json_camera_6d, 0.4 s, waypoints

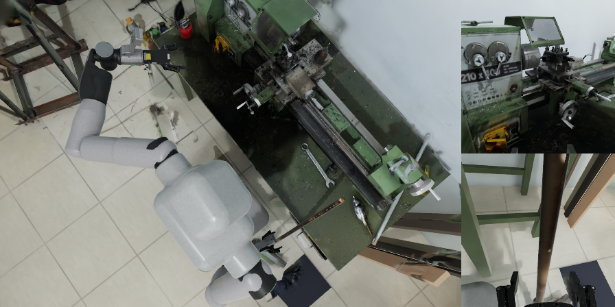R 230 440 1566, 77 -11 63, 39 86 -34, 70. L -186 -359 1161, 95 -6 30, 12 98 -18, 70. Camera 1329, 0 -17 -99
{"right": {"position": [0.230, 0.440, 1.566], "rotation": [0.501, -0.507, -0.701, 0.394, 0.855, -0.337], "gripper": 0.070}, "left": {"position": [-0.186, -0.359, 1.161], "rotation": [0.280, -0.206, -0.938, 0.121, 0.977, -0.178], "gripper": 0.070}}

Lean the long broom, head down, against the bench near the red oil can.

{"right": {"position": [0.258, 0.436, 1.585], "rotation": [0.492, -0.511, -0.705, 0.395, 0.852, -0.342], "gripper": 0.031}, "left": {"position": [-0.186, -0.359, 1.161], "rotation": [0.280, -0.206, -0.938, 0.121, 0.977, -0.178], "gripper": 0.070}}
